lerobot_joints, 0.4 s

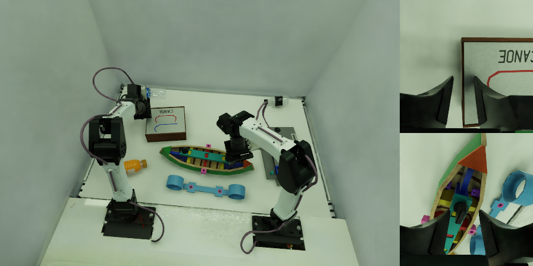R joints 38 103 85 -79 11 116, 251 -106 112, 2 -22 -97, -97 -22 3, 51. L joints 4 110 79 -23 2 -7, 473 333 83, 60 2 -80, 16 -98 10, 36. Camera -195 21 944, 56 2 -83, 7 -100 2
{"right_j1.pos": 38.4, "right_j2.pos": 103.4, "right_j3.pos": 85.1, "right_j4.pos": -78.8, "right_j5.pos": 10.9, "right_j6.pos": 116.3, "right_grip.pos": 57, "left_j1.pos": 4.3, "left_j2.pos": 109.6, "left_j3.pos": 79.2, "left_j4.pos": -22.5, "left_j5.pos": 1.6, "left_j6.pos": -7.0, "left_grip.pos": 40}

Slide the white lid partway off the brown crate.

{"right_j1.pos": 38.3, "right_j2.pos": 103.5, "right_j3.pos": 84.5, "right_j4.pos": -76.2, "right_j5.pos": 11.0, "right_j6.pos": 116.1, "right_grip.pos": 57, "left_j1.pos": 1.3, "left_j2.pos": 109.8, "left_j3.pos": 80.3, "left_j4.pos": -25.3, "left_j5.pos": 2.6, "left_j6.pos": -7.2, "left_grip.pos": 41}
